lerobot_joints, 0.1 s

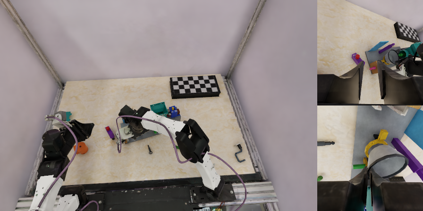R joints 51 121 100 -55 8 -68, 331 9 90, 23 10 -97, 85 45 26, 6. L joints 2 39 32 -7 15 -26, 290 255 235, 93 -24 -26, -9 -87 49, 32. Camera -131 -43 983, 56 -3 -83, -6 -100 0
{"right_j1.pos": 50.6, "right_j2.pos": 121.3, "right_j3.pos": 100.2, "right_j4.pos": -55.0, "right_j5.pos": 7.9, "right_j6.pos": -68.4, "right_grip.pos": 6, "left_j1.pos": 1.6, "left_j2.pos": 39.4, "left_j3.pos": 31.7, "left_j4.pos": -7.0, "left_j5.pos": 15.4, "left_j6.pos": -25.9, "left_grip.pos": 35}

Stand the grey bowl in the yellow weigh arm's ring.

{"right_j1.pos": 50.3, "right_j2.pos": 123.7, "right_j3.pos": 102.1, "right_j4.pos": -57.5, "right_j5.pos": 6.8, "right_j6.pos": -68.9, "right_grip.pos": 0, "left_j1.pos": 1.6, "left_j2.pos": 39.4, "left_j3.pos": 31.7, "left_j4.pos": -7.0, "left_j5.pos": 15.4, "left_j6.pos": -25.9, "left_grip.pos": 34}
